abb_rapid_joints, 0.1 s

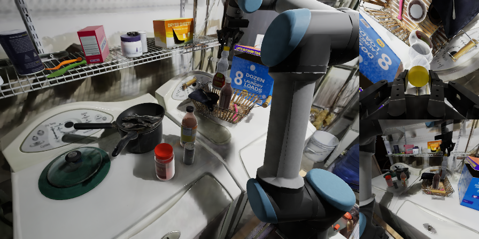R joints -213 -68 59 -94 -90 180, 659 -267 322, 20 -12 -97, 54 84 0, 34. Camera 16 514 561, 65 -49 -59, -59 -81 2
MoveAbsJ [-212.9,-68.1,58.7,-93.9,-89.9,179.6], vmax, fine, tool0;
g_MoveTo 33.5;

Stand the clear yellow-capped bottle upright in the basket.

MoveAbsJ [-212.7,-72.5,73.9,-105.1,-87.7,171.2], vmax, fine, tool0;
g_MoveTo 0.3;
